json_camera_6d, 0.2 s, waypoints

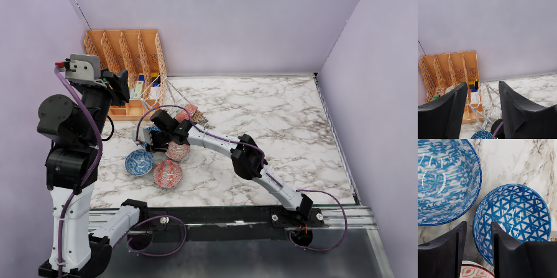R -245 33 991, -77 32 55, -23 -94 24, 33. L -229 -165 559, 13 -94 32, 99 12 -5, 44. Camera 941, 0 -50 -87
{"right": {"position": [-0.245, 0.033, 0.991], "rotation": [-0.594, -0.057, -0.803, -0.229, -0.944, 0.236], "gripper": 0.033}, "left": {"position": [-0.229, -0.165, 0.559], "rotation": [-0.007, -0.328, -0.945, 0.991, 0.122, -0.050], "gripper": 0.044}}

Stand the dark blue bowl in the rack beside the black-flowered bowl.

{"right": {"position": [-0.248, 0.043, 1.006], "rotation": [-0.595, -0.067, -0.801, -0.229, -0.941, 0.249], "gripper": 0.032}, "left": {"position": [-0.229, -0.165, 0.559], "rotation": [-0.005, -0.328, -0.945, 0.991, 0.123, -0.048], "gripper": 0.045}}
